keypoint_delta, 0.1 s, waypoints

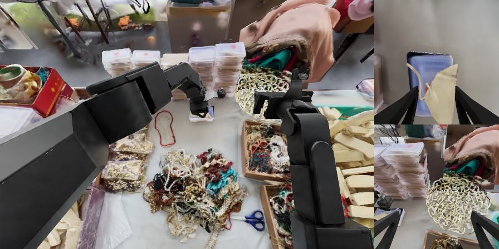R 257 396 335, 0 42 91, 100 0 1, 99. L 58 589 407, 27 96 0, 1 0 -100, 50. Base. Camera 648, -1 87 50, 100 1 0

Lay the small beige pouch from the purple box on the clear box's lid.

R500501500500500500500500500 L501504504498500540498500458 B500500500
